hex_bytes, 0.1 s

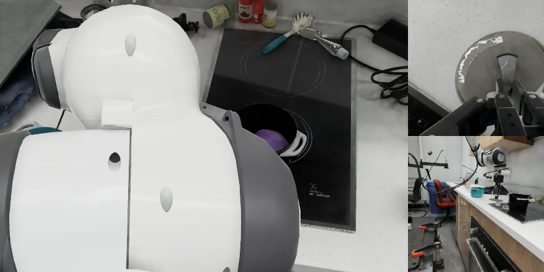R -122 727 616, 0 100 0, -51 0 86, 12. Camera 755, -2 76 65, 100 3 0

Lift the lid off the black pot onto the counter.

800800800800800800FFC
